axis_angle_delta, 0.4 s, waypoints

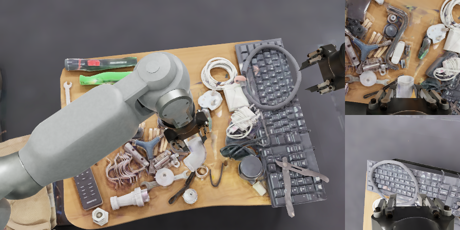R 519 -298 154, 25 20 -95, -94 -18 -29, 43. L 414 -40 93, -9 -23 -97, 34 -92 18, 34. Camera 127 47 1009, 37 -5 -93, -12 -99 0

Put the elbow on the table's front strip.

right position: 0.0 0.0 0.0; gripper: 4.4
left position: -6.5 -6.0 -0.4; rotation: -0.12 -0.05 -0.99 26.8; gripper: 0.0
